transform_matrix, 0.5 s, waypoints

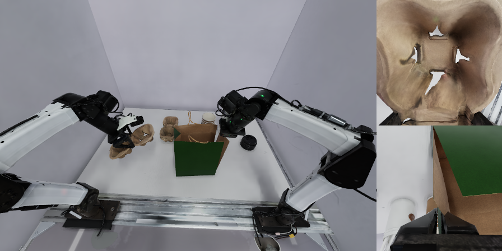R 255 -152 252, 36 16 -92, -8 99 14, 4. L 215 261 238, 18 -44 -88, -90 -43 3, 70. Camera -177 12 696, 74 0 -67, 3 -100 3
right matrix: -0.930 -0.082 0.357 0.255 -0.025 0.986 0.162 -0.152 -0.366 0.142 -0.920 0.252; gripper: 0.004
left matrix: 0.395 -0.901 0.182 0.215 -0.785 -0.434 -0.442 0.261 0.477 0.031 -0.878 0.238; gripper: 0.070

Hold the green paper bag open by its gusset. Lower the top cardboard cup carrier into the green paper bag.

right matrix: -0.931 -0.082 0.357 0.255 -0.025 0.986 0.162 -0.152 -0.365 0.142 -0.920 0.252; gripper: 0.003
left matrix: 0.081 -0.964 0.254 0.227 -0.540 -0.257 -0.802 0.105 0.838 -0.072 -0.541 0.396; gripper: 0.066
